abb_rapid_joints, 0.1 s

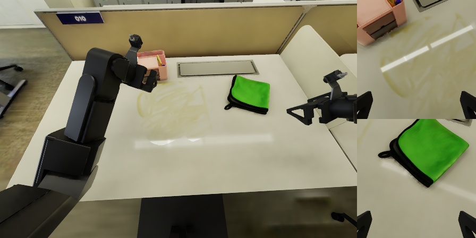R joints 4 42 -18 -99 -52 31 66, 493 -405 189, 59 27 -76, 41 -91 0, 99. L joints 24 -17 -17 109 25 3 -89, 577 155 232, 54 -23 -81, -39 -92 0, 99. Torso joints 0. Base. Camera 217 24 581, 50 0 -87, 0 -100 0
T_ROB_R: MoveAbsJ [4.1,42.0,-17.6,-98.7,-51.5,30.6,66.5], vmax, fine, tool0;
T_ROB_R: g_MoveTo 99.2;
T_ROB_L: MoveAbsJ [23.6,-17.2,-17.3,109.0,25.5,3.0,-89.0], vmax, fine, tool0;
T_ROB_L: g_MoveTo 99.1;
Set_torso [0.0];
Set_base [0.0,0.0,0.0];

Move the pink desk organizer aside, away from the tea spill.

Set_base [9.1,3.1,0.0];
